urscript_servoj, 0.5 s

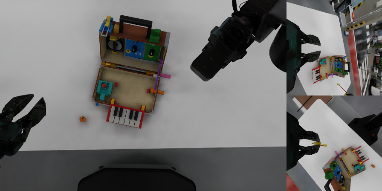R joints -102 -41 109 -83 -5 -7 75, 524 -200 191, 1 0 -100, 68 74 0, 14. L joints -9 106 -36 -144 98 5 31, 398 272 198, 69 -19 -70, -26 -97 0, 25. Camera 303 -1 843, 17 -1 -98, 2 -100 2
servoj([-1.7779, -0.7202, 1.9106, -1.4547, -0.0867, -0.1141, 1.3022]) # right
rq_move(218) # right
servoj([-0.1562, 1.8584, -0.6312, -2.5109, 1.7110, 0.0928, 0.5479]) # left
rq_move(188) # left

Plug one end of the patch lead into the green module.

servoj([-1.6783, -0.6947, 1.8874, -1.3537, -0.0350, -0.1283, 1.2531]) # right
rq_move(255) # right
rq_move(186) # left
